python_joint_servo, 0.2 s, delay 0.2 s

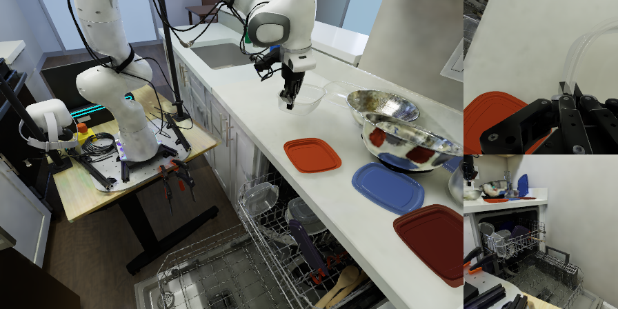R joints 10 8 35 -114 2 127 31, 425 439 119, 0 16 -99, -22 96 16, 5. Camera 833 -186 517, -57 49 -66, 65 76 0
arm.servo_j([0.178, 0.142, 0.605, -1.982, 0.042, 2.216, 0.542])
arm.gripper.move(0.005)

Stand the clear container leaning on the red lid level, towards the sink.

arm.servo_j([0.274, -0.053, 0.704, -2.219, 0.202, 2.344, 0.696])
arm.gripper.move(0.000)
